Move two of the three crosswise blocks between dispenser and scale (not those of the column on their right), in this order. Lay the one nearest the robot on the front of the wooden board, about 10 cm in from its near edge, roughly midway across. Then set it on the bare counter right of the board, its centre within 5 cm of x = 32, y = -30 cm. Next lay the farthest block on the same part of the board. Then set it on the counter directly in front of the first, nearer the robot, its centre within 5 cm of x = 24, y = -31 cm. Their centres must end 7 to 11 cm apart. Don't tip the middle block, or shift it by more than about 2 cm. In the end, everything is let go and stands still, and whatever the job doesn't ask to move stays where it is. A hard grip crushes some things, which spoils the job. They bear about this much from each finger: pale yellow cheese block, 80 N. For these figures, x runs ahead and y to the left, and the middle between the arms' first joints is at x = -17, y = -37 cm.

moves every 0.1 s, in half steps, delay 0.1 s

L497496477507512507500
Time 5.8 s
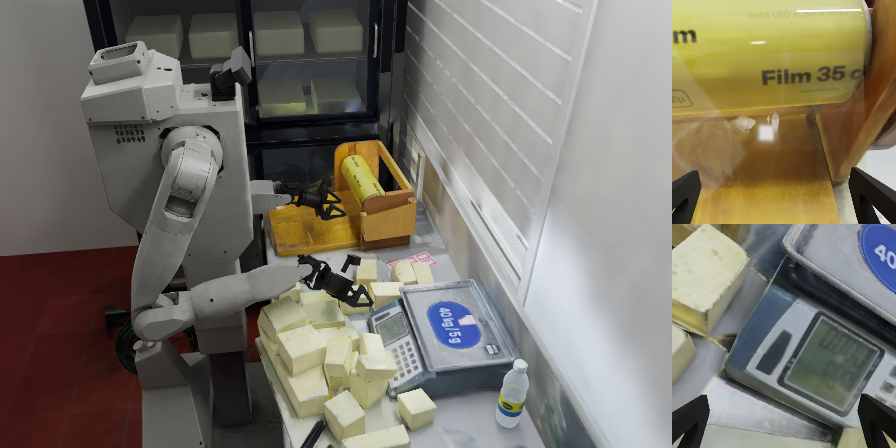C535 R520798580575565515547464419089e375785550 L505795702591539515516501401089e349782672

R496506501 L496488459514522514500
R496506501 L494480447519530519500
R498504500 L493478452520530517500
L495478451520532517500
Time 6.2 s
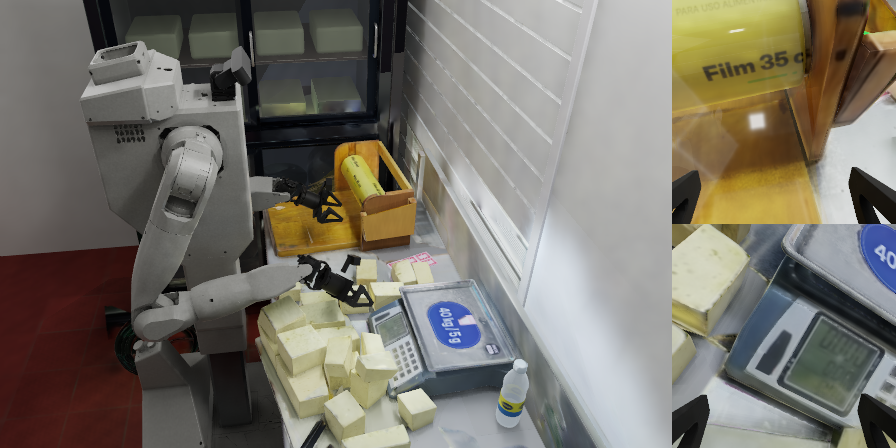C535 R520798580575565515547464419089e375785550 L504795693588548504500508400089e349782681

L497476449522532517500
L501476452522530517500
L503476454522530515500
L507480454520532515500
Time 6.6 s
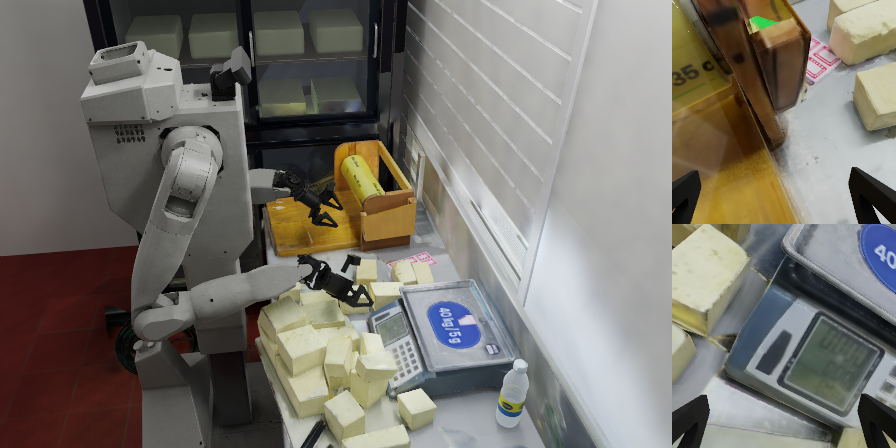C535 R520798580575565515547464419089e375785550 L502793681580560491475518405089e353781697

L508482457522532515500
L514484462522530515500
L519486456520526517500e559554349
L517494438517530523500e574554355
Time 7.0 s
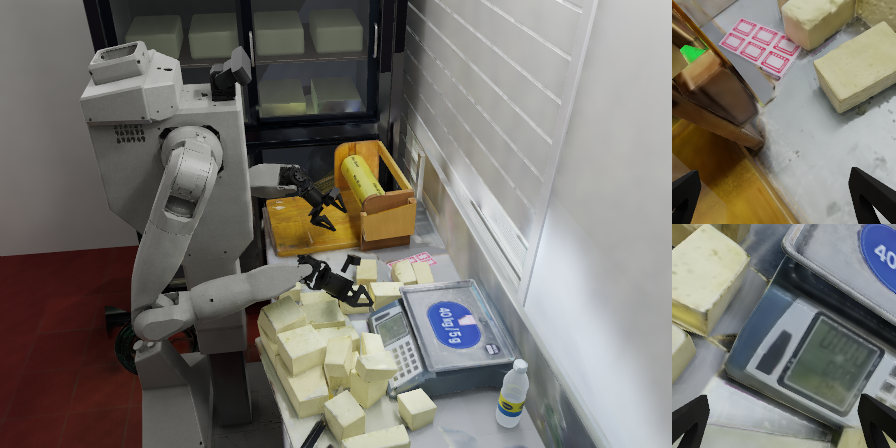C535 R520798580575565515547464419089e375785550 L503790673571569483454526415089e363782705

L519500428520536527500e595544401
L532500432524540528500e620534453
L538502435526542528500e636524496
L543502438526542526500e644514523
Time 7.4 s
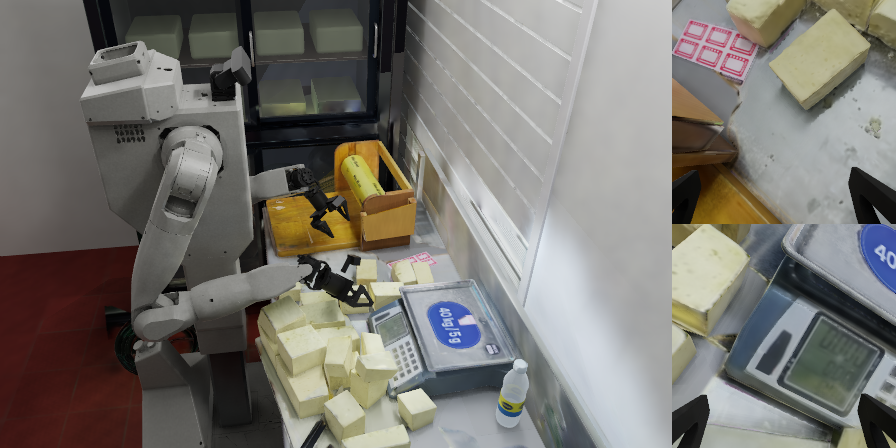C535 R520798580575565515547464419089e375785550 L504792662556579477435525428089e374788693

L548504446527540524500e645504533
L553510455527540522500e641498529
L557514458527540522500e639494518
L557514456525540520500e636490508
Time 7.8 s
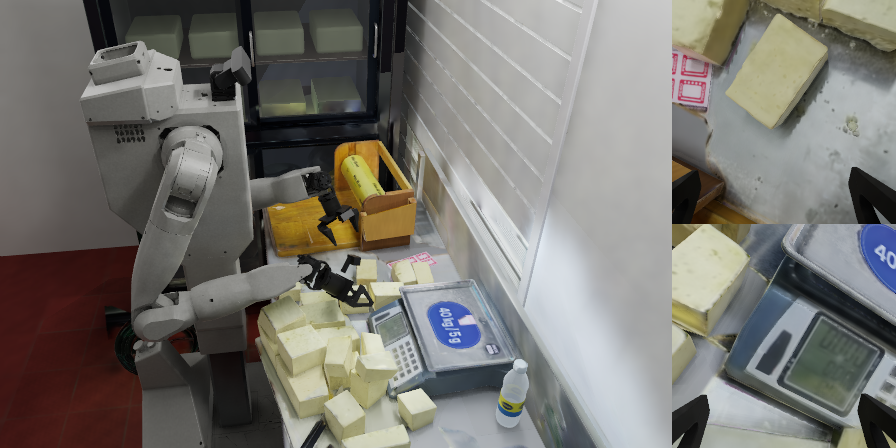C535 R520798580575565515547464419089e375785550 L509795652538589475417521448089e394789695

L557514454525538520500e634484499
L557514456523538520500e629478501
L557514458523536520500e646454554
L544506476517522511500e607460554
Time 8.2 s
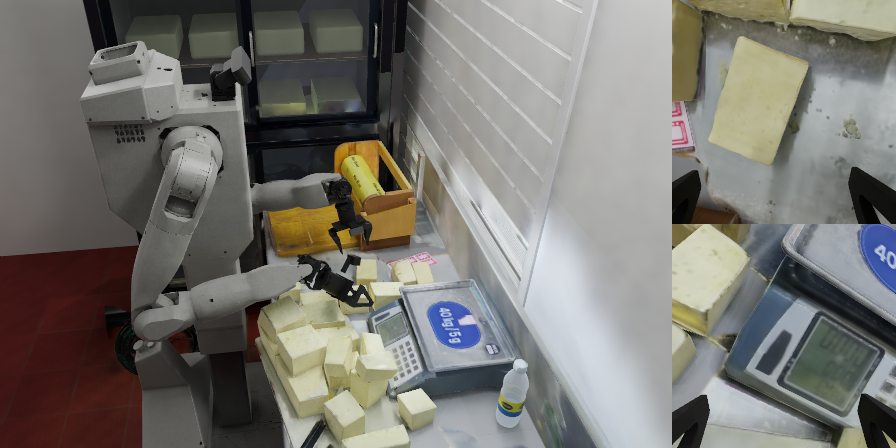C535 R520798580575565515547464419089e375785550 L516799643520596480405514472089e414787697

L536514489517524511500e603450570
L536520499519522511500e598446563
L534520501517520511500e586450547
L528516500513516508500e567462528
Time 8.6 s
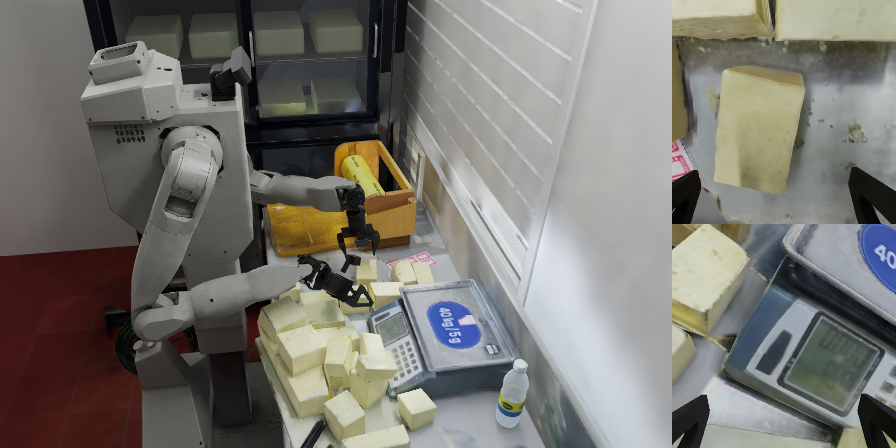C535 R520798580575565515547464419089e375785550 L519803638508599486401506488089e430780706

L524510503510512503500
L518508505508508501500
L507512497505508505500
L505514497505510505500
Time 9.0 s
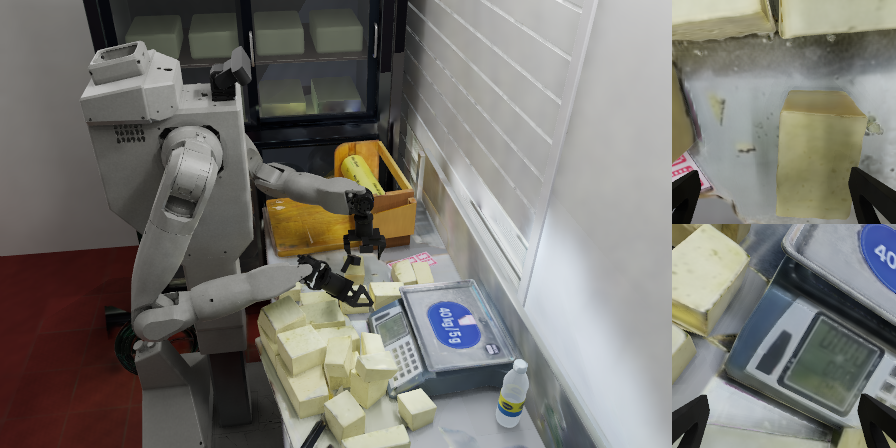C535 R520798580575565515547464419089e375785550 L522806638503600492400502496089e439775709

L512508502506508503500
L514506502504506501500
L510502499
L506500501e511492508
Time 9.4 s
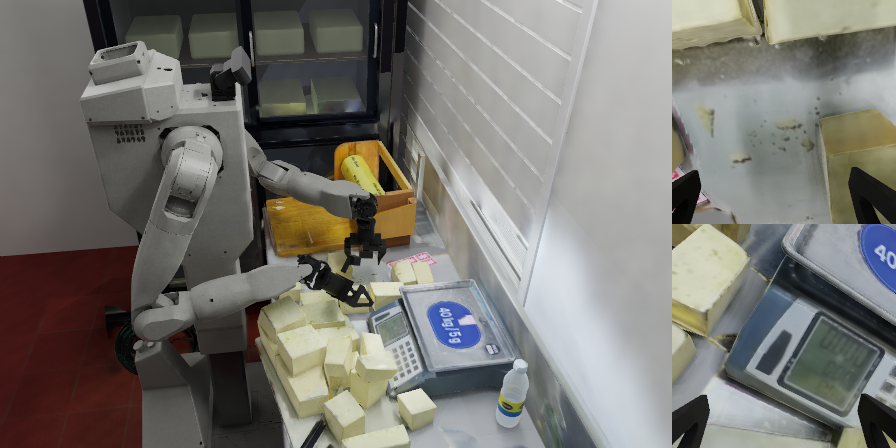C535 R520798580575565515547464419089e375785550 L523808637498600494400499502089e442773709

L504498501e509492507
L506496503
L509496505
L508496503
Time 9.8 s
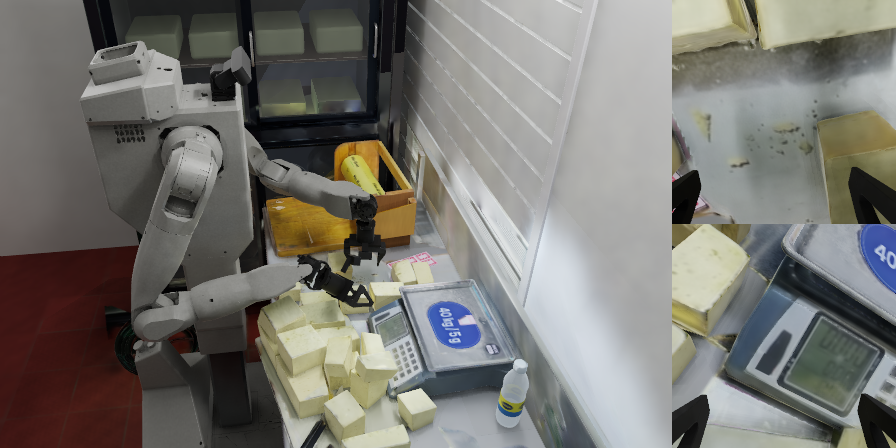C535 R520798580575565515547464419089e375785550 L522809636498600494400498503089e443772710

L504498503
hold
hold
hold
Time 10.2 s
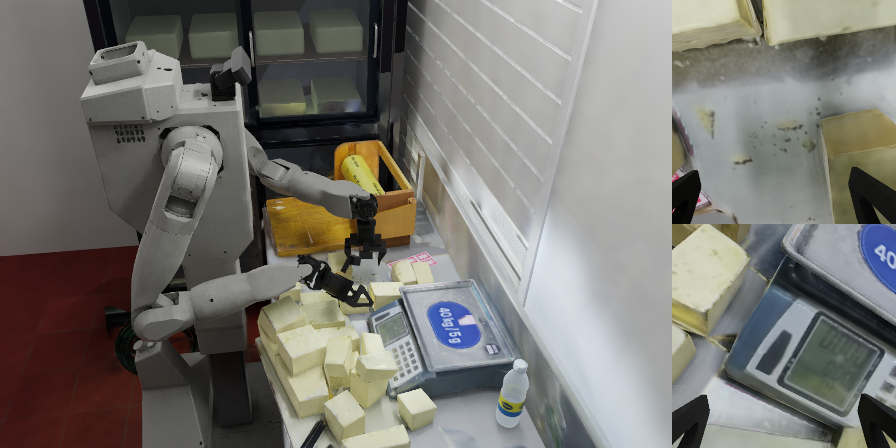C535 R520798580575565515547464419089e375785550 L523809637498600494400499503089e443772710

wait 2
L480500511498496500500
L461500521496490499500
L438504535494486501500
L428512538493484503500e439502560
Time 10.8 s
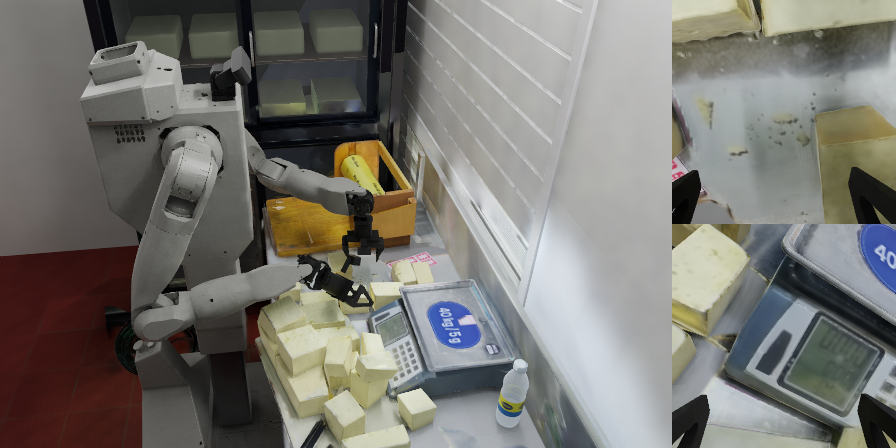C535 R520798580575565515547464419089e375785550 L520807639501600492400501498089e440772714

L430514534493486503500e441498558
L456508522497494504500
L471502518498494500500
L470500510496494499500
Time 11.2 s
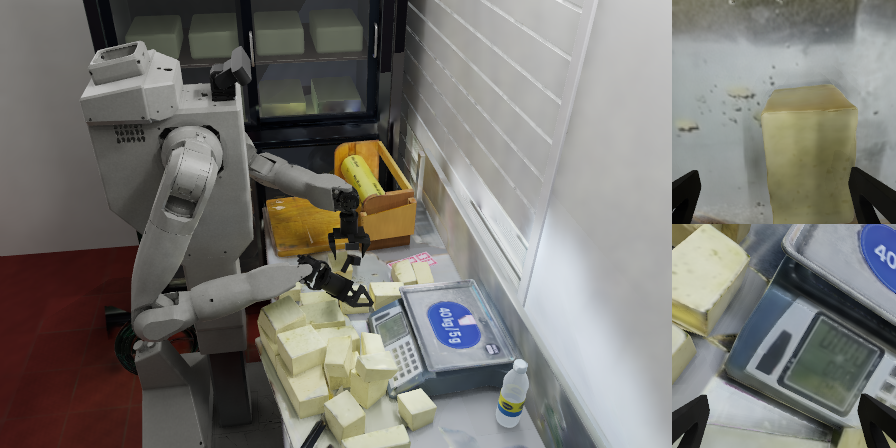C535 R520798580575565515547464419089e375785550 L510808645501599489401500490089e430773723

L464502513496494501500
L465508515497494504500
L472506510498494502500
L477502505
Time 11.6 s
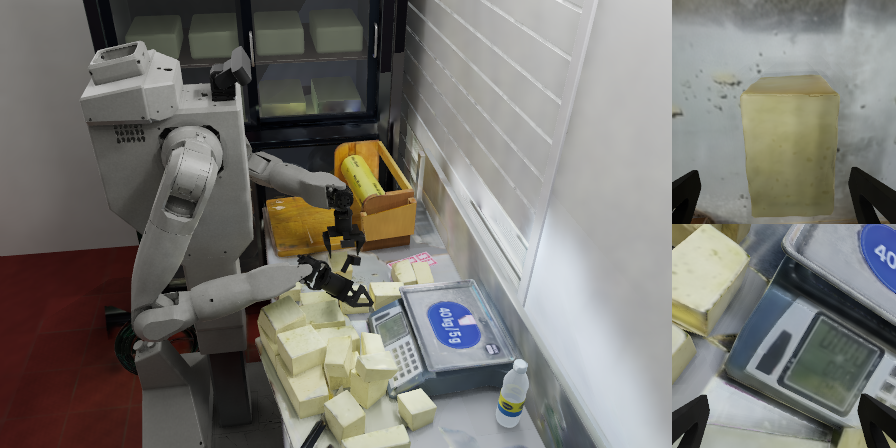C535 R520798580575565515547464419089e375785550 L505808648502599488401500485089e425773725

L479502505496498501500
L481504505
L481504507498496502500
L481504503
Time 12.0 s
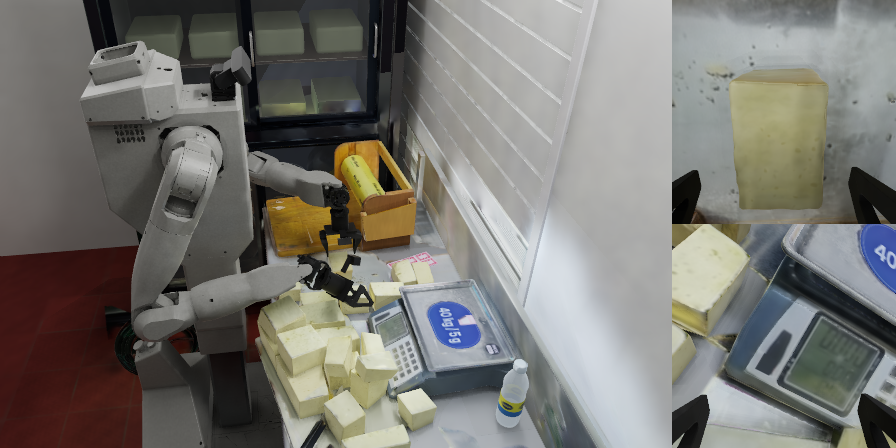C535 R520798580575565515547464419089e375785550 L503808649503599486401500483089e421773727

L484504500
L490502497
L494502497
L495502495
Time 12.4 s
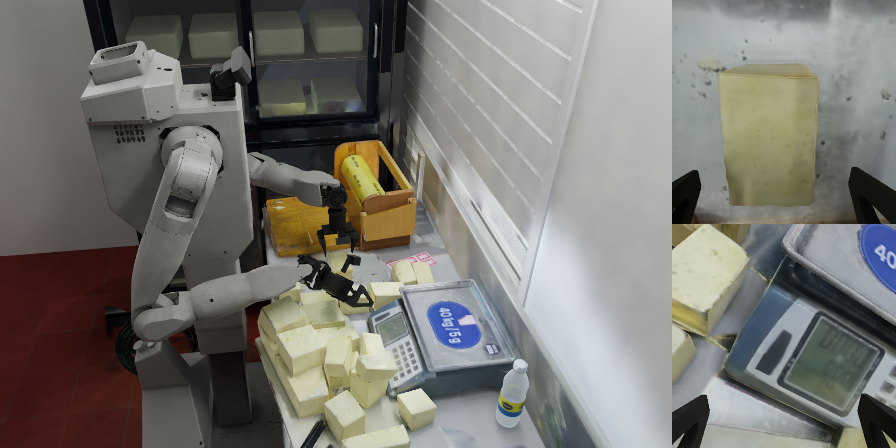C535 R520798580575565515547464419089e375785550 L501808650503599486402500482089e419774727

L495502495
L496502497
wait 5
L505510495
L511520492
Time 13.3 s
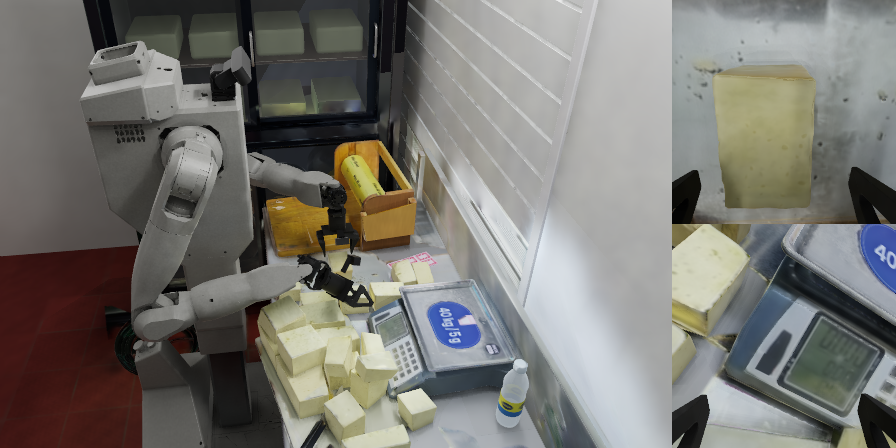C535 R520798580575565515547464419089e375785550 L501808649502599486402499482089e419775726

L512528490
L507530493
L501532496
L500534498
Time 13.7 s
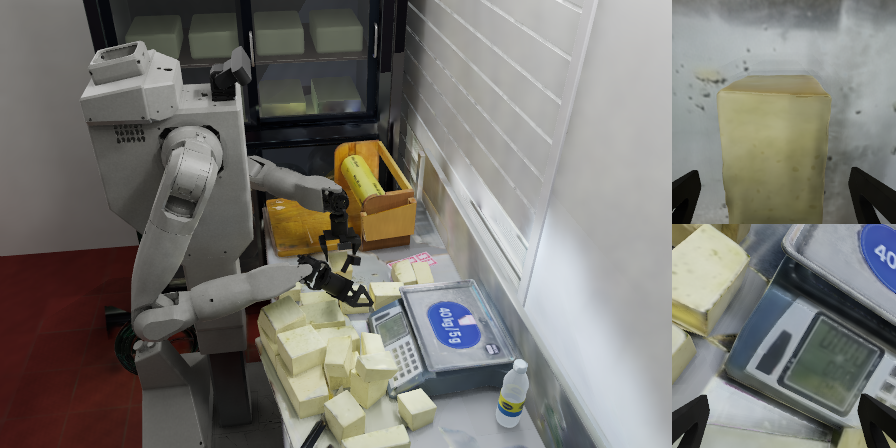C535 R520798580575565515547464419089e375785550 L503813648503599486402500482089e418776723

L498534500
L498534500
L500532500
L500532498e479518475
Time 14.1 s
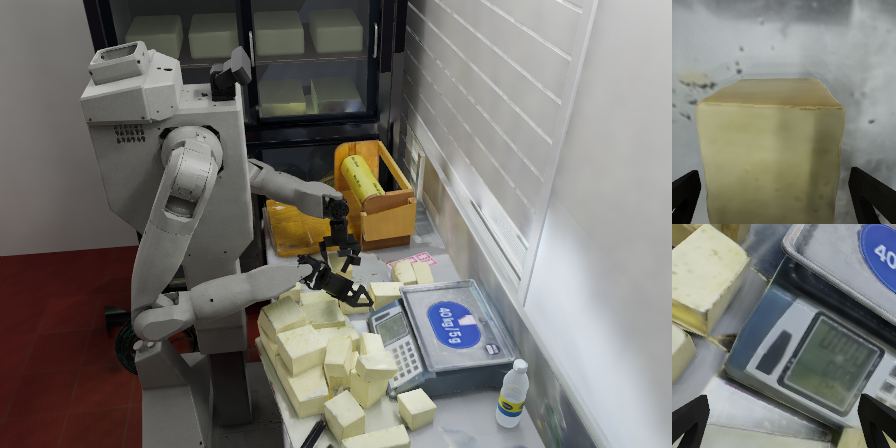C535 R520798580575565515547464419089e375785550 L503820648503599486402500482089e416778721

L498520498498500502460e483514479
L495510495498500502460
L495504495500500502460
L502500500500500500460
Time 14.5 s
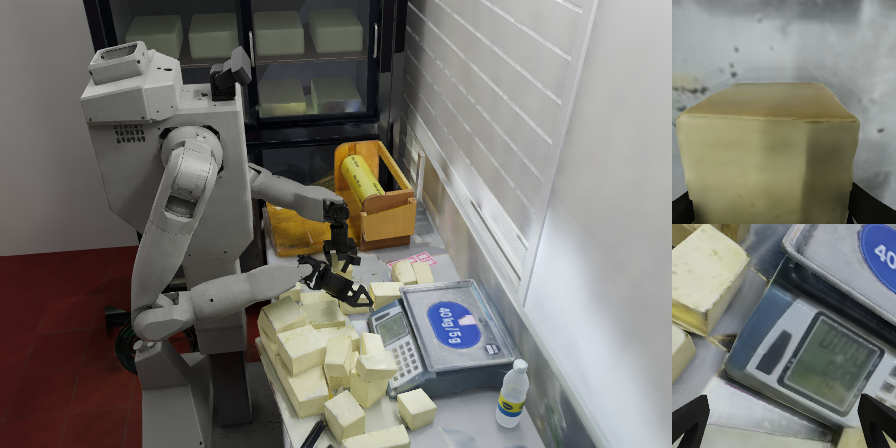C535 R520798580575565515547464419089e375785550 L503823648502599486402499481063e414780718

L502500500500502500460
L500500502500502500460
L500502500
L498484500
L498464500
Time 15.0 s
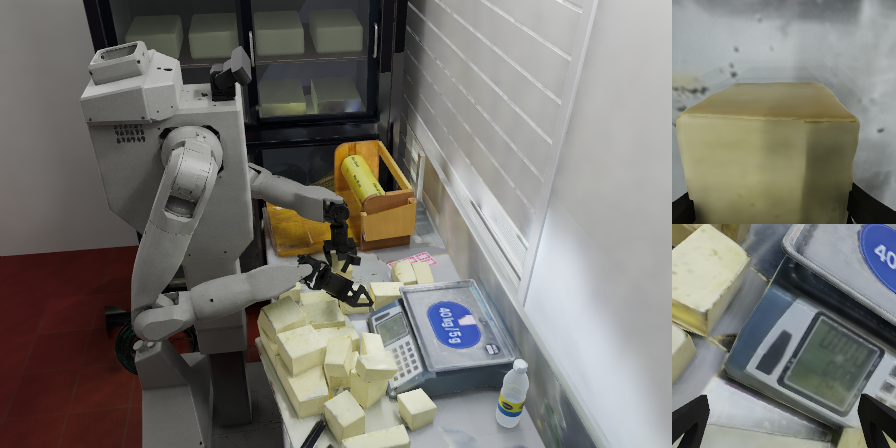C535 R520798580575565515547464419089e375785550 L503823648502599486402499481062e414780719

L500438502
L512412502
L523430505499498492490
L521462505501498492490
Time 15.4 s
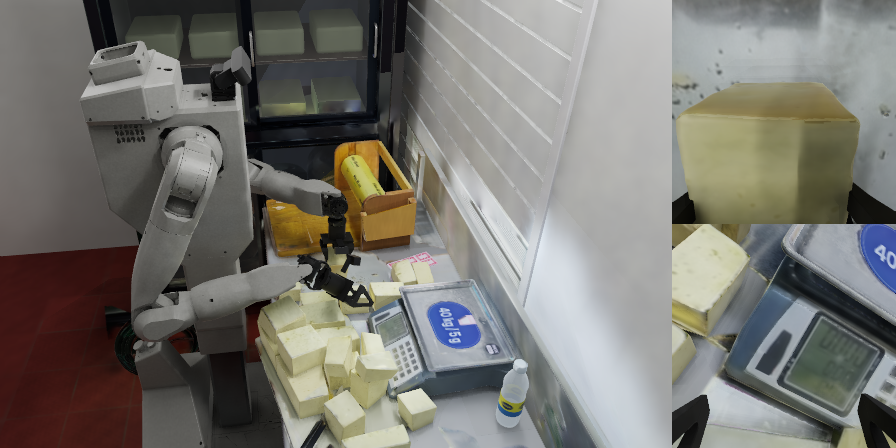C535 R520798580575565515547464419089e375785550 L500814647499599485402496483062e417778722

L510490503
L502494500
L504492499
L508490501
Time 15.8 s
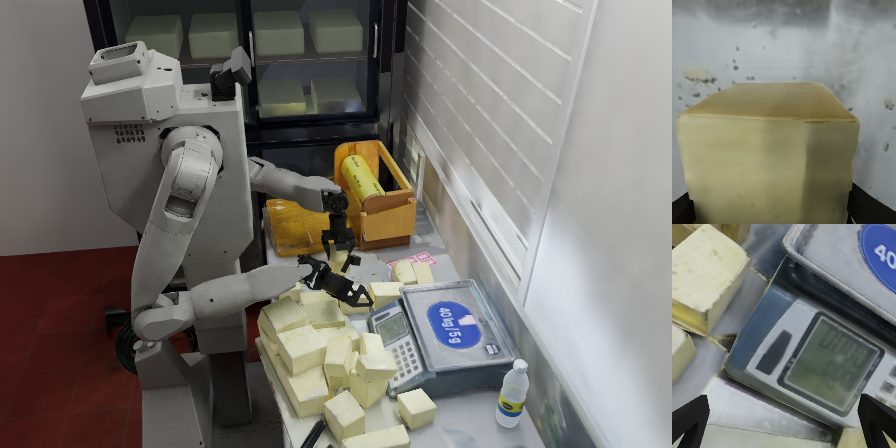C535 R520798580575565515547464419089e375785550 L501812648501599487402498483062e418777723

L506492501
L504494499
L502496498
L502496498
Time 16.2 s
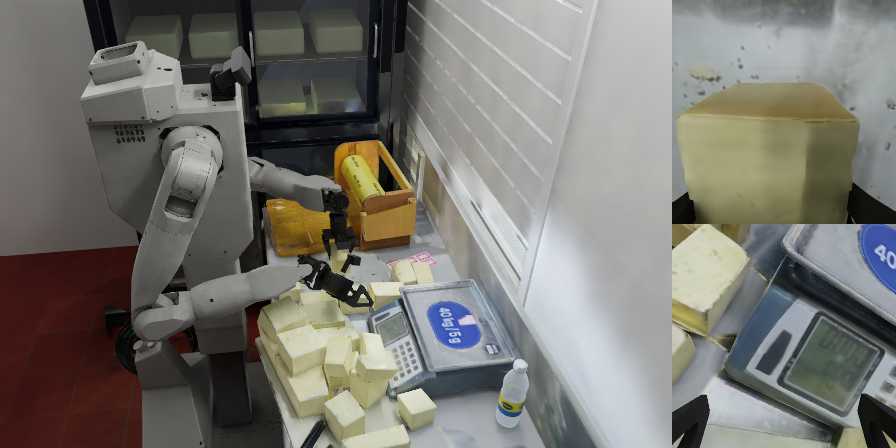C535 R520798580575565515547464419089e375785550 L502812648501599486402499482062e418777723

hold
hold
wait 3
L489498521
L476498539
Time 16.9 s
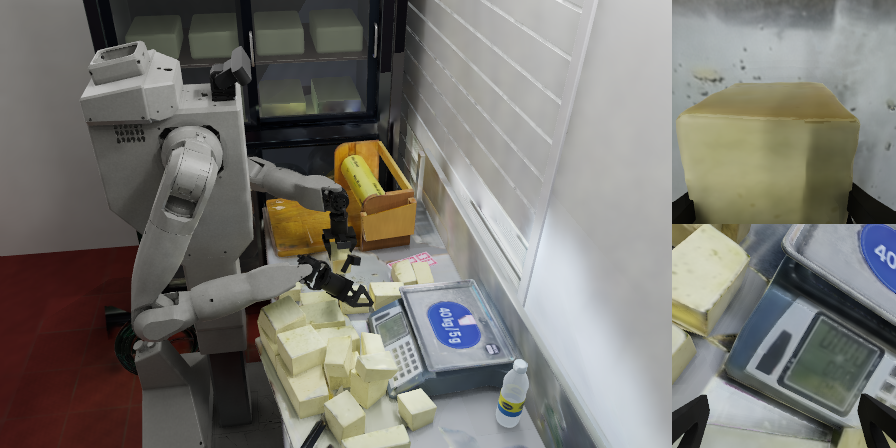C535 R520798580575565515547464419089e375785550 L502811648502599486402499482062e418776724

L463500561
L455506574
L454506564502502502490
L455504562
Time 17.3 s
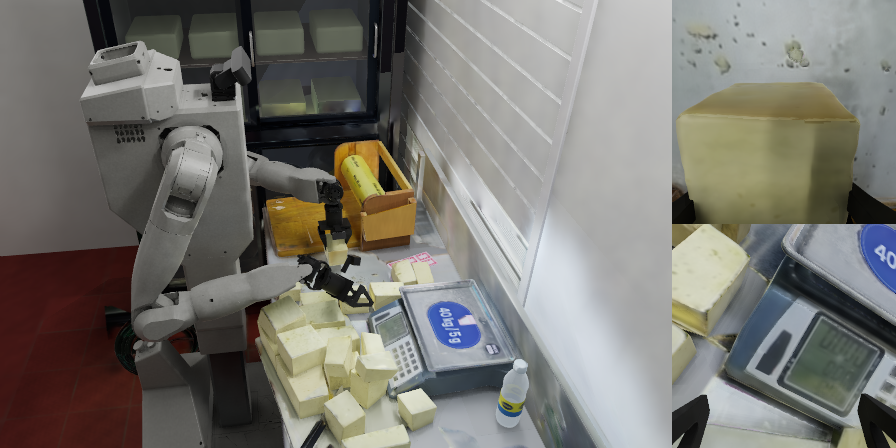C535 R520798580575565515547464419089e375785550 L497809659503599486402500481062e411774730

L454502564
L454502566502504502490
L451506570e445460559
L450504567e445456559
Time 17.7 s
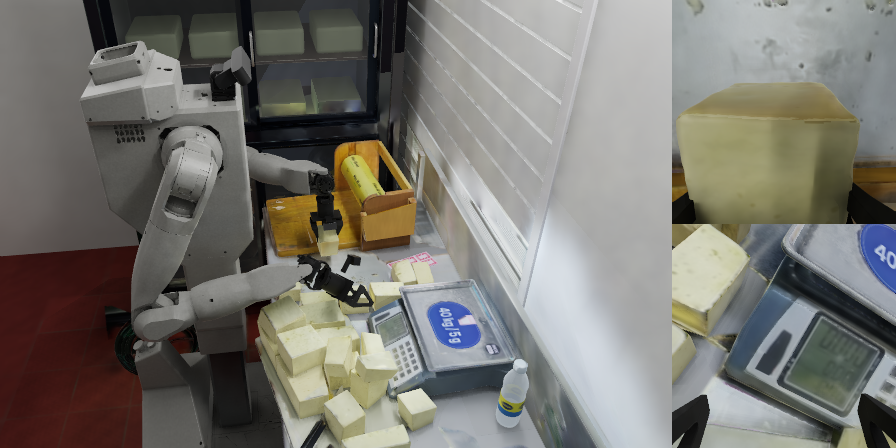C535 R520798580575565515547464419089e375785550 L490808670503599485402500482062e400770739

L452500568
L455502572
L450504567
L448506563499504504490
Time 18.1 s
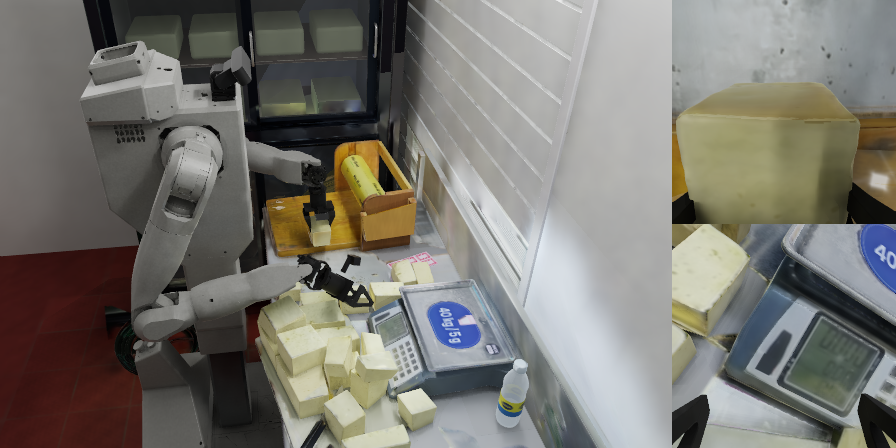C535 R520798580575565515547464419089e375785550 L483806683503599485402501482062e390762748

L446506565
L448506567e443438546
L448504565e447436545
L448504567503504505490
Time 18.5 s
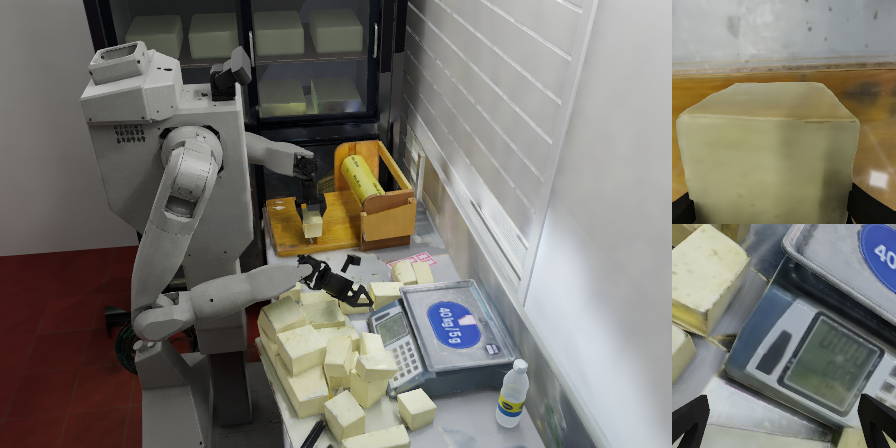C535 R520798580575565515547464419089e375785550 L475805695503599484401500483062e379753755

L450504567
L446506563
L444506565
L447506561
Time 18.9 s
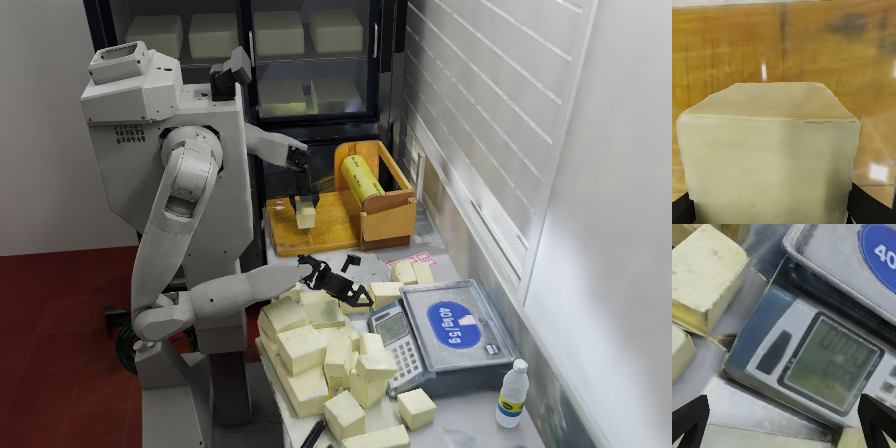C535 R520798580575565515547464419089e375785550 L469804707503599485401500484062e370742761

L457506546e456458512
L457506546e456460508
L466510527
L472528512
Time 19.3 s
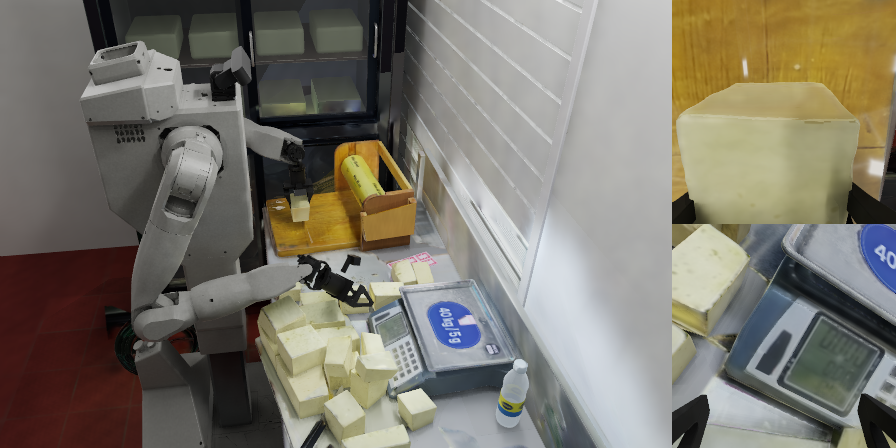C535 R520798580575565515547464419089e375785550 L464804716503599486401500484062e363735763

L483538506
L492538511
L492530511
L495524507
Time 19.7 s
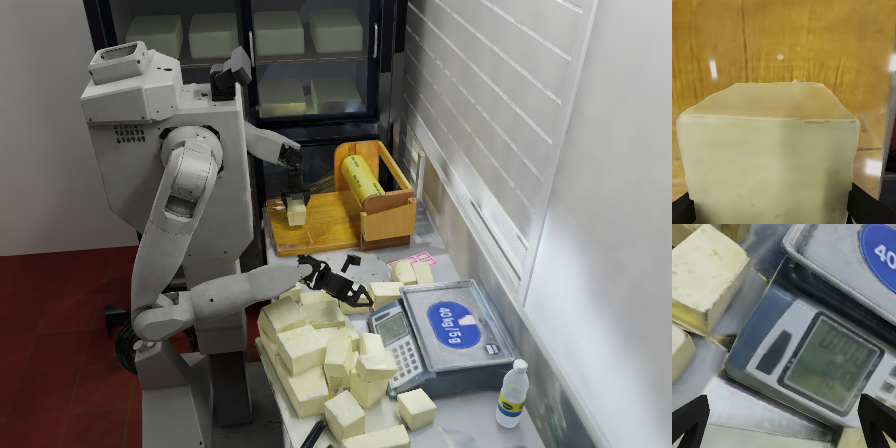C535 R520798580575565515547464419089e375785550 L461809717501599485401498484062e360735763

L497522506
L495522503
L499518504
L501516504
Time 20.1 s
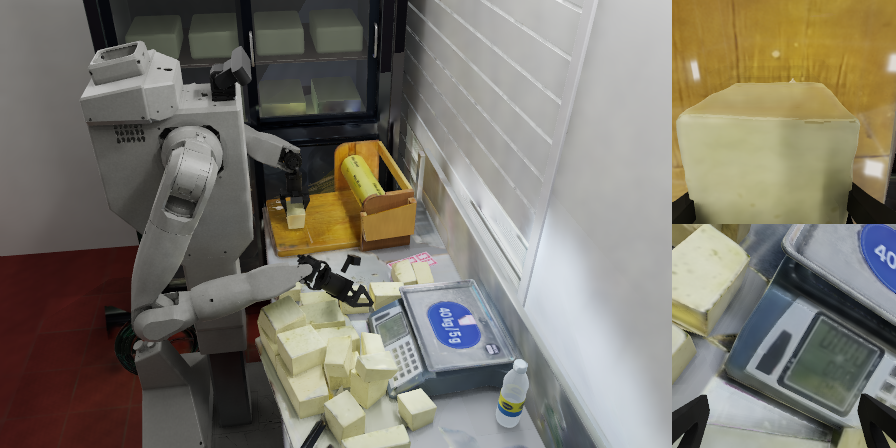C535 R520798580575565515547464419089e375785550 L460813717501599485401498484062e360736762

L499518504
L499512504500502500525
L499506504502502500525
L499502504502502500523
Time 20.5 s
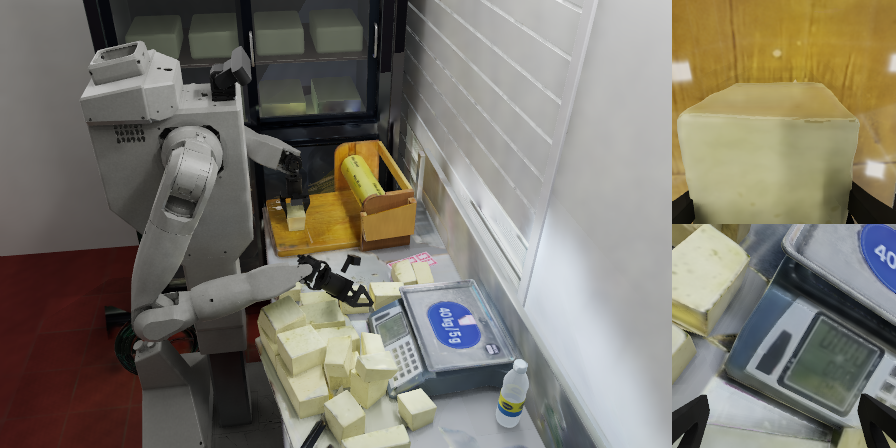C535 R520798580575565515547464419089e375785550 L460815717501599485401499485072e360737761

L497504504502502500505
L493508505
L493508505
L493506503
L498504502
L498504502
hold
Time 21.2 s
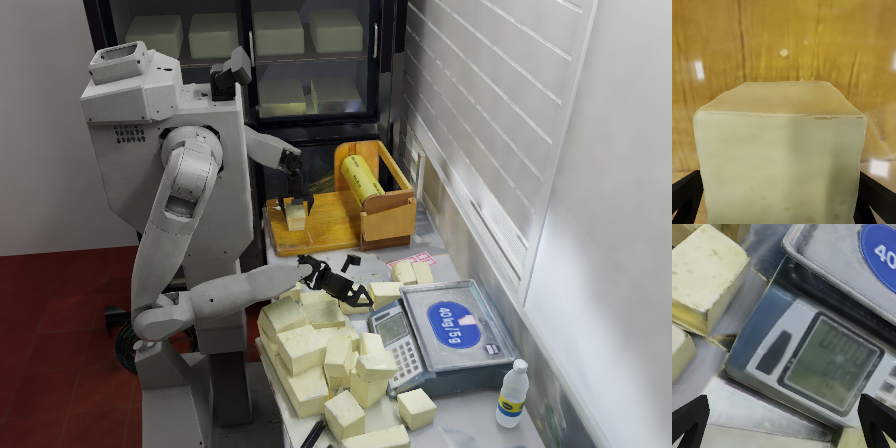C535 R520798580575565515547464419089e375785550 L461815717502599485401500486086e361737761

hold
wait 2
L500502500510500501500
L500506502522500503500
L502502500516500502460
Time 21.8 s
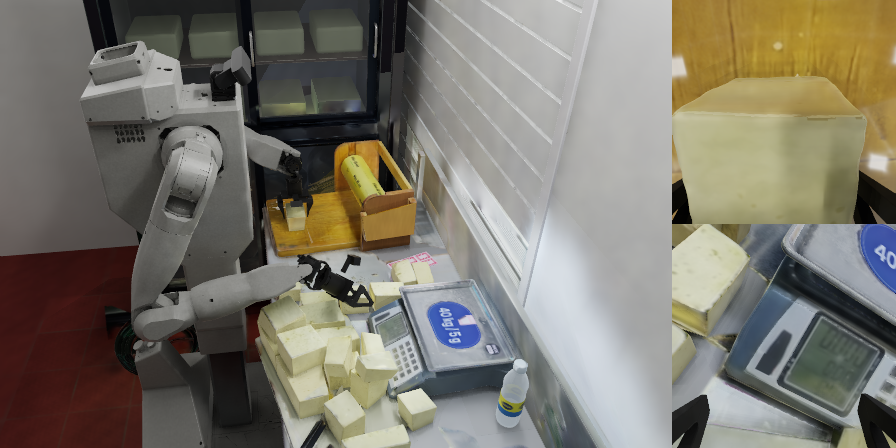C535 R520798580575565515547464419089e375785550 L459817718500600490401498486086e361737762

L514488502505500497460
L510492503500498498460
L502496498500500500460
L502496498500500500460
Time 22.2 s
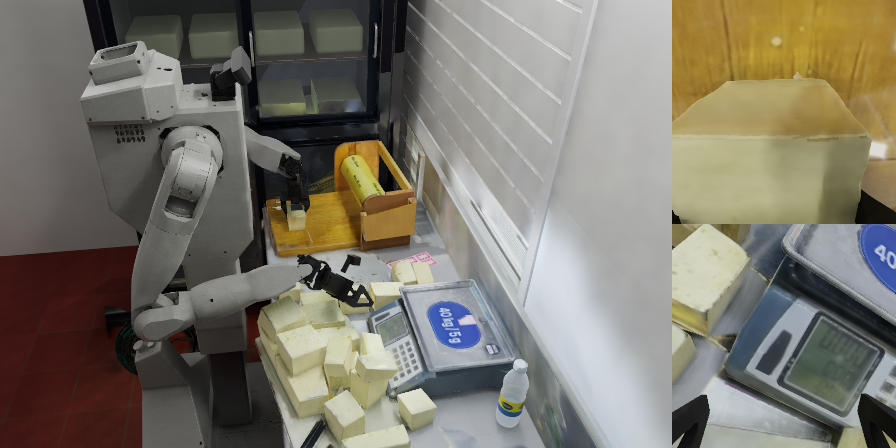C535 R520798580575565515547464419089e375785550 L460817718500600495401499486062e363737763

L503494496498500500460
L503482494
L505470495
L510460487
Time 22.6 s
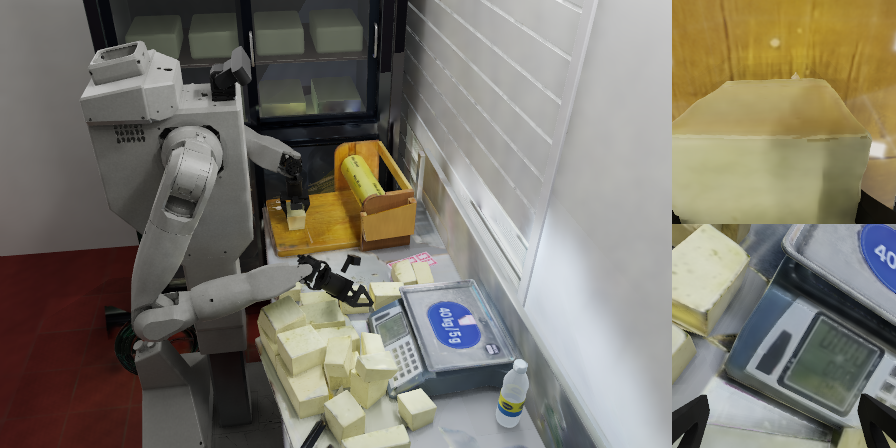C535 R520798580575565515547464419089e375785550 L460815718500600495401499486062e364737763

L511456481
L511470483
L511484494
L504498501
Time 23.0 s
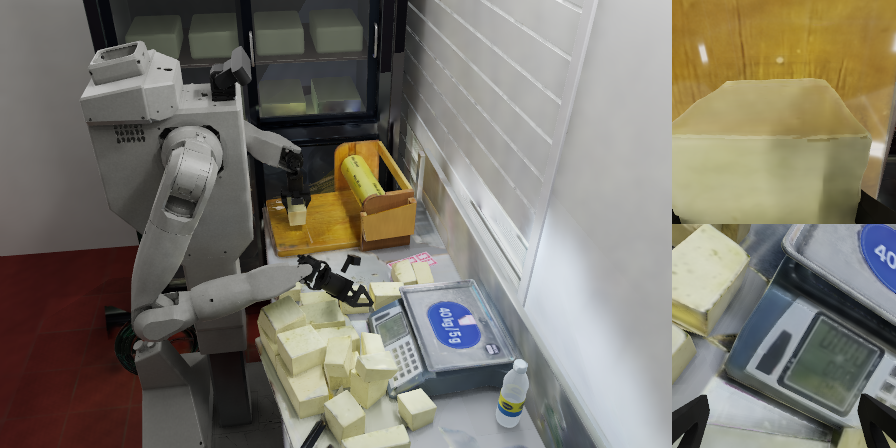C535 R520798580575565515547464419089e375785550 L461809715500600494401499486062e366735764

hold
hold
L515500480
L526500461
L543494442
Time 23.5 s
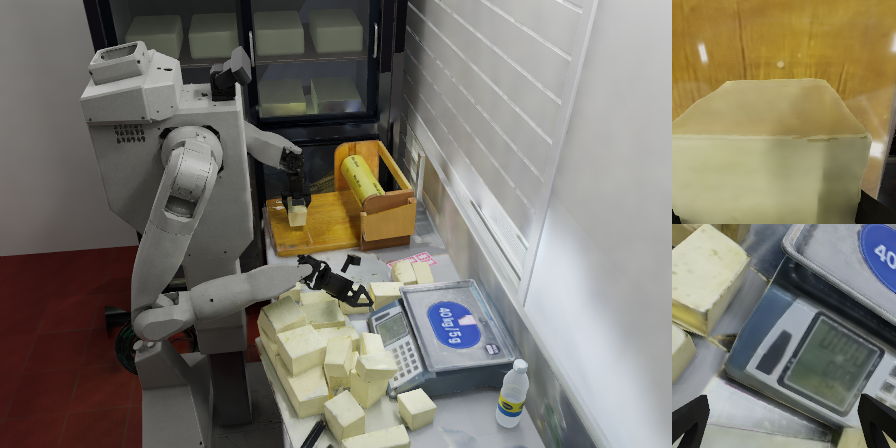C535 R520798580575565515547464419089e375785550 L461810713498600495401497486062e367737764

L556490435
L558490438e555568468
L559492432e562570463
L560492424e568568461
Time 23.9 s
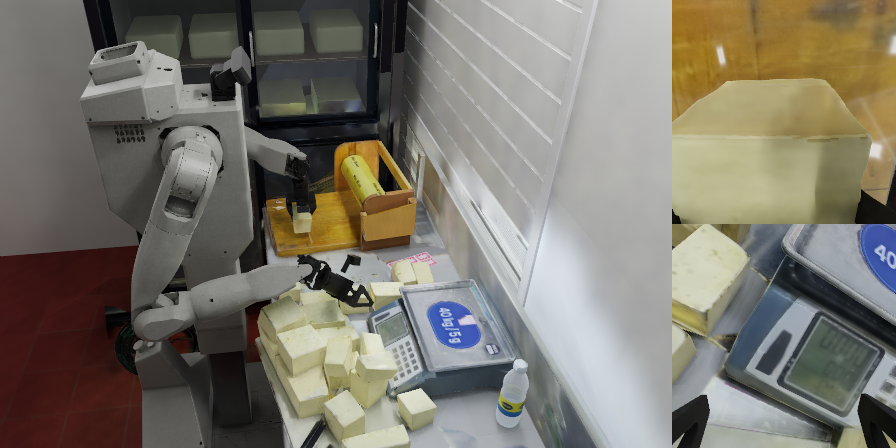C535 R520798580575565515547464419089e375785550 L467810703498600495401497487062e375746760

L559492426e570558462
L559490428e574554462
L561490428
L557490431
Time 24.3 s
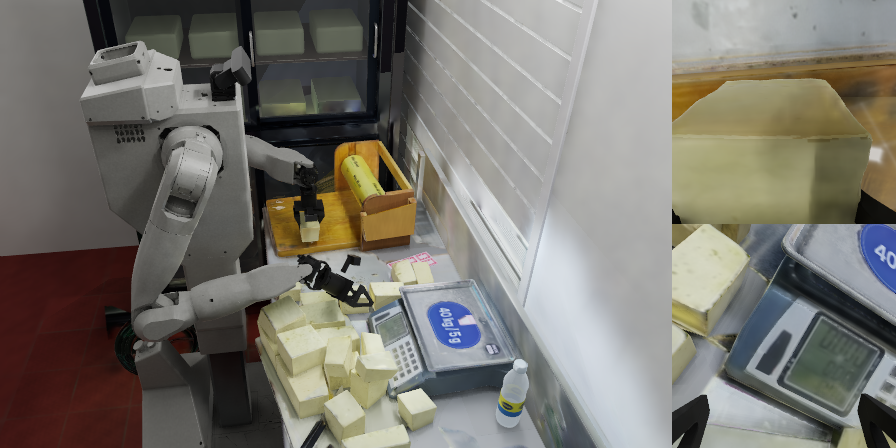C535 R520798580575565515547464419089e375785550 L475811690498600495401497486062e387756753

L554492433
L550494433
L548494432
L551490431e574522464
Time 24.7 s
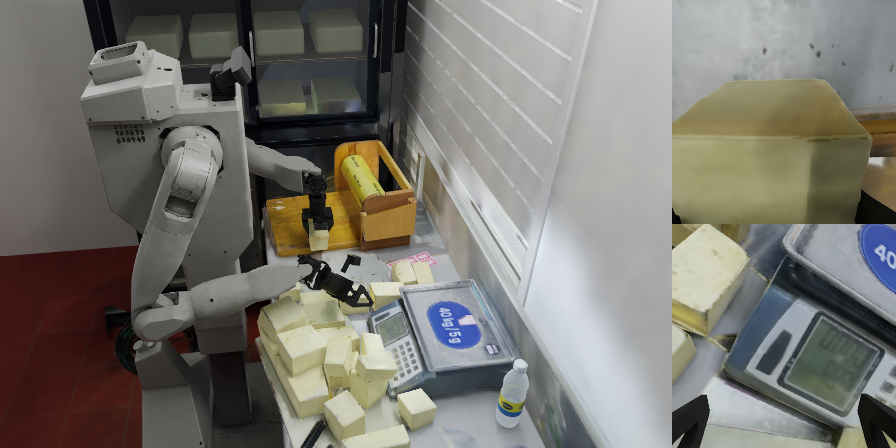C535 R520798580575565515547464419089e375785550 L483811677498600495401497486062e399764746

L550492433e576518465
L552490437
L558490438
L554492433
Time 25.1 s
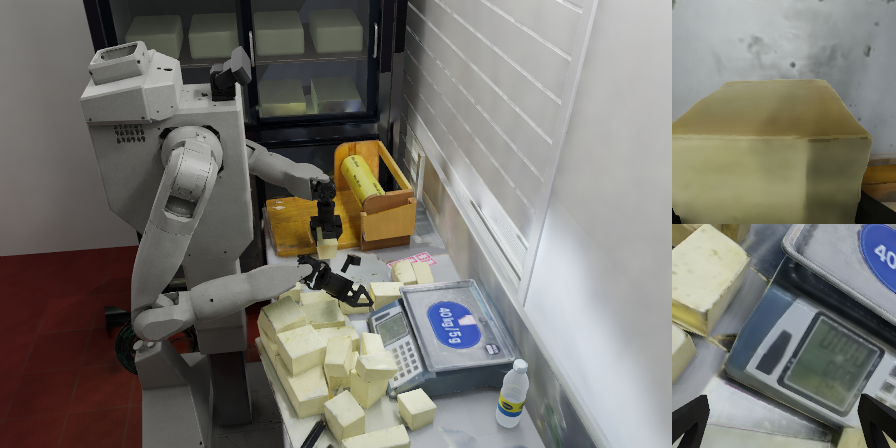C535 R520798580575565515547464419089e375785550 L491811665498600495401498486062e411768739

L550494433
L562496446
L575496460
L577498471e564500463
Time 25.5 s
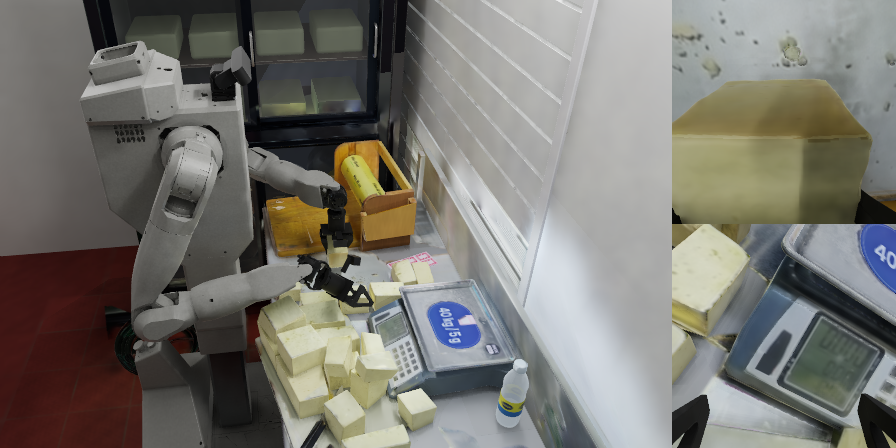C535 R520798580575565515547464419089e375785550 L501811655498600495401497486062e422771730

L578498479e561494469
L576500489
L576500495
L546498493
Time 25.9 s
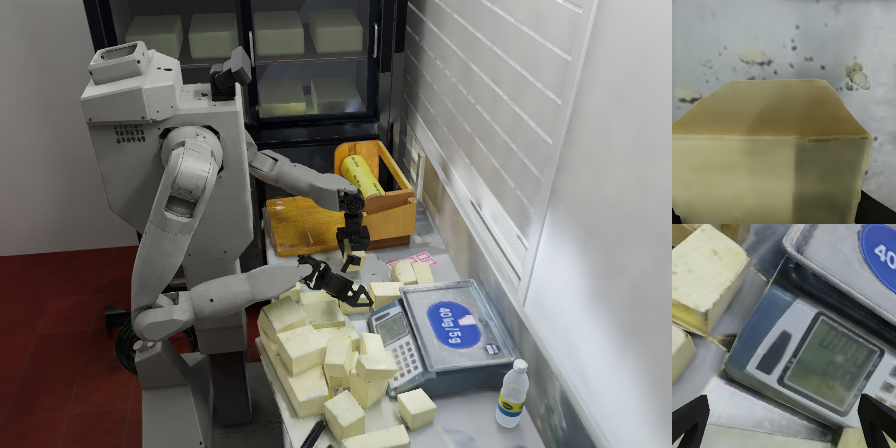C535 R520798580575565515547464419089e375785550 L515813653499600496401498486062e432771724

L522512491
L509526491
L509534493
L505528493e501504492
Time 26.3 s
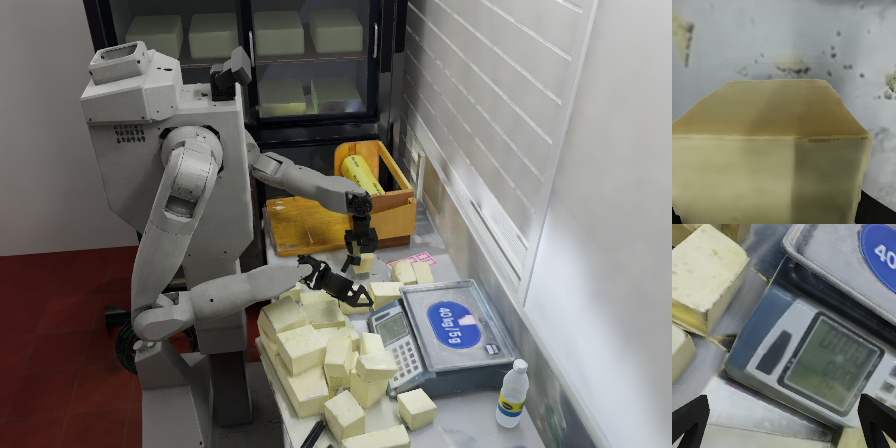C535 R520798580575565515547464419089e375785550 L520816653500600496401500485062e435772721

L499522490e503502496
L503514494
L506510499
L505510497
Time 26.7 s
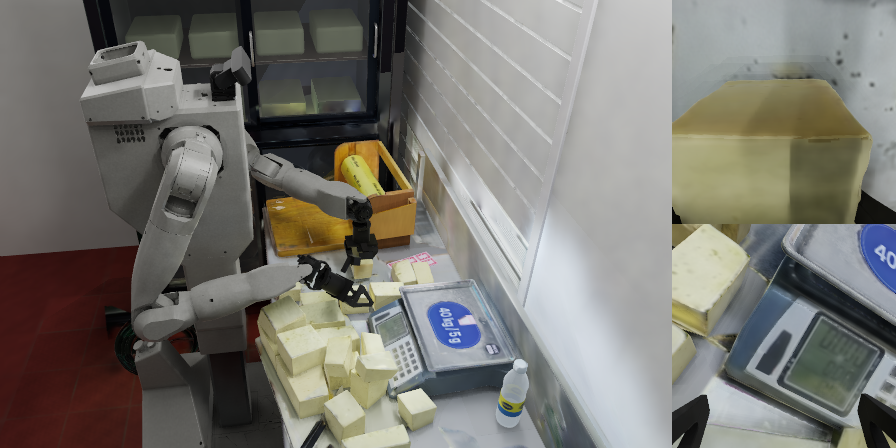C535 R520798580575565515547464419089e375785550 L520821652499600495401499486062e434772720

L501512494
L499514492
L499508492
L499502494500500500525
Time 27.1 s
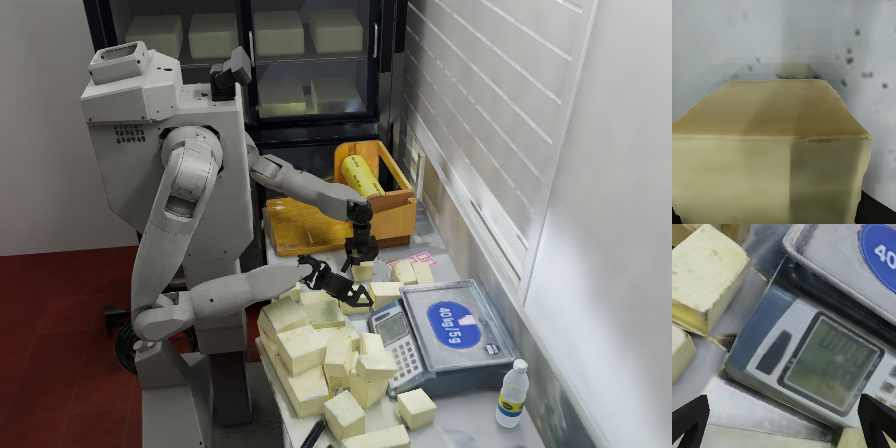C535 R520798580575565515547464419089e375785550 L520823653499600496401499485062e434773719

L501498494498500500525
L503496494498502500523
L501500494500502500505
L497504493
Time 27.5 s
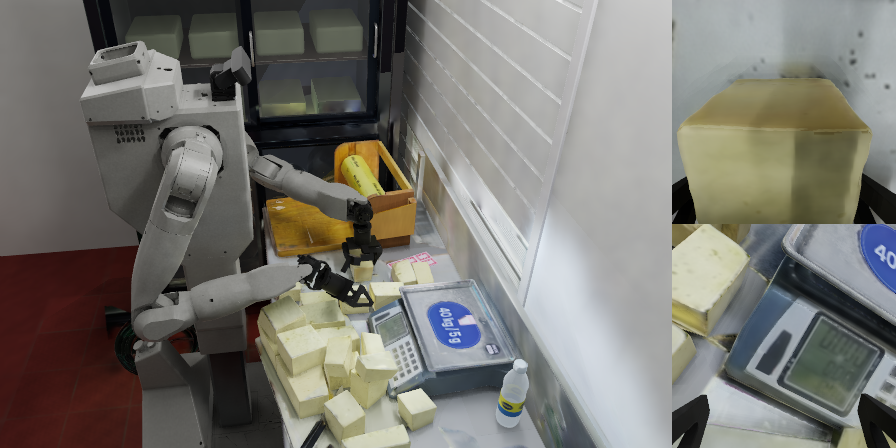C535 R520798580575565515547464419089e375785550 L521823653500600495401499485085e433773719

L497502495
hold
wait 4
L500478498498500500500
L500456498
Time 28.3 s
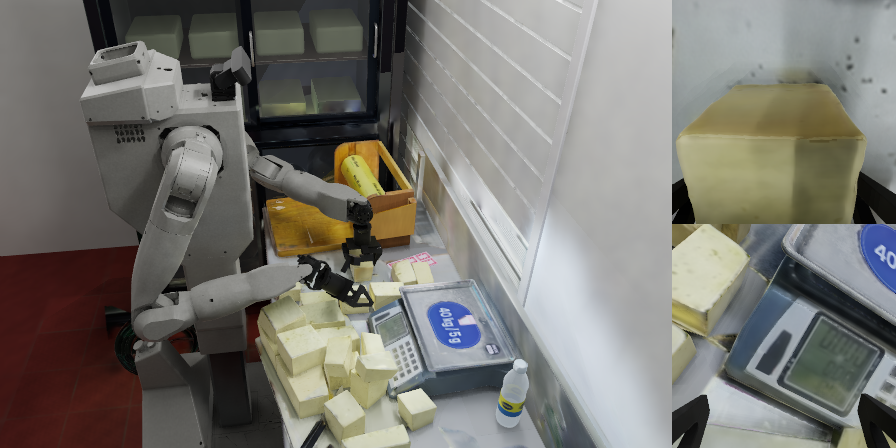C535 R520798580575565515547464419089e375785550 L521822652500600495401499486085e434773719

L507424495494502499500
L514404498492502497500
L541412482491500495500
L564430463491500495500
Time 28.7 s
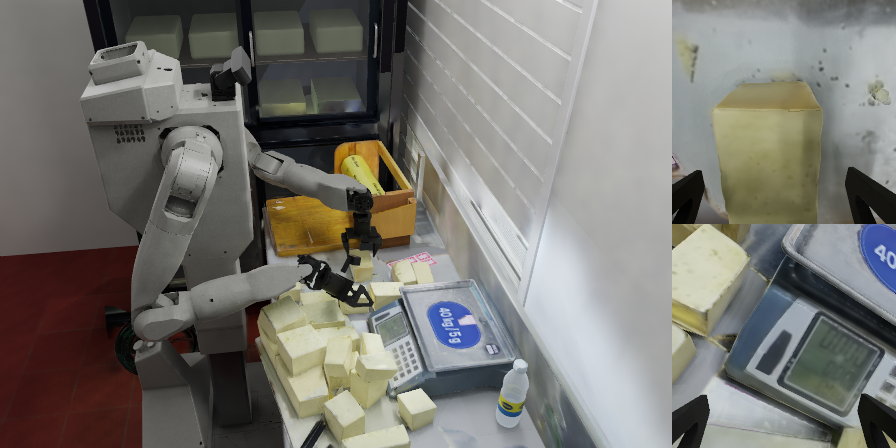C535 R520798580575565515547464419089e375785550 L521809650499600491401498488085e438770721

L572462450492502497500e570476464
L567478443492504499500e569478460
L563488457
L568488461496500497500
